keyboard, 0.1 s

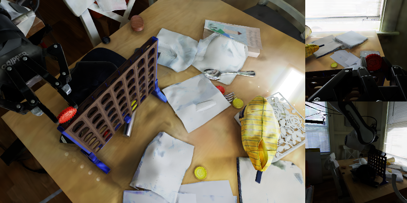R -140 280 126, 69 35 -63, -68 0 -74, 30. Camera 548, 1 89 45, 100 -1 0

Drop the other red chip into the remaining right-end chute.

> x30
